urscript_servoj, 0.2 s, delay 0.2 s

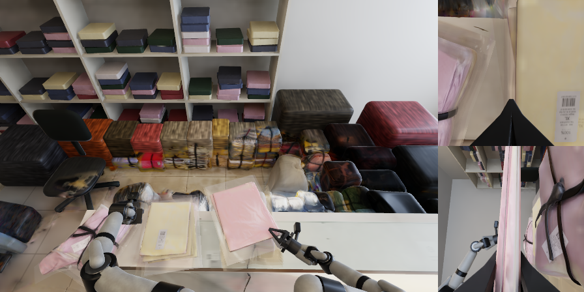R joints -18 78 -53 -109 126 19 -47, 400 -156 209, 59 81 3, 2 2 -100, 15. L joints -60 64 -67 -67 80 43 -10, 458 481 198, 37 1 -93, 2 -100 0, 0. Camera -52 53 1212, 71 3 -71, 3 -100 -2
servoj([-0.3179, 1.3619, -0.9311, -1.8966, 2.2012, 0.3277, -0.8235]) # right
rq_move(213) # right
servoj([-1.0447, 1.1199, -1.1653, -1.1640, 1.3994, 0.7419, -0.1782]) # left
rq_move(255) # left

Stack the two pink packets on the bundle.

servoj([-0.2468, 1.2224, -0.8193, -1.5822, 2.0581, 0.4962, -0.9622]) # right
rq_move(225) # right
